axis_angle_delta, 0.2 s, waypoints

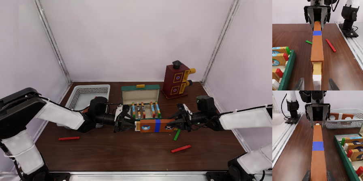R 214 -154 138, -1 98 -21, 100 0 -1, 21. L 214 24 131, 0 -97 -26, -100 0 0, 36. Camera -176 10 659, 77 0 -63, 0 -100 0

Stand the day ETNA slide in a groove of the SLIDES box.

right gripper: 0.0
left position: 0.2 -0.8 0.1; rotation: -0.30 0.31 0.90 1.4; gripper: 3.6
